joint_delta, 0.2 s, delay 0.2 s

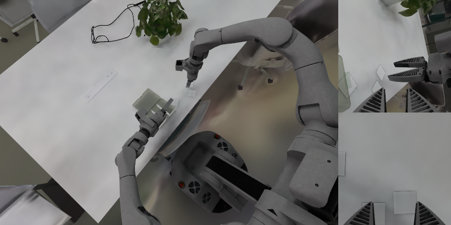R joints 57 -37 -136 -77 110 -58 2, 537 -281 79, 4 0 -100, 50 -86 2, 61. L joints -15 49 89 -82 -126 41 -19, 520 -69 170, 12 -92 -38, -20 -40 90, 31. Camera 308 199 1093, 18 -23 -96, -78 -63 0

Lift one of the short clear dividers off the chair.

R486505488529439506573501 L556447465553491504496499
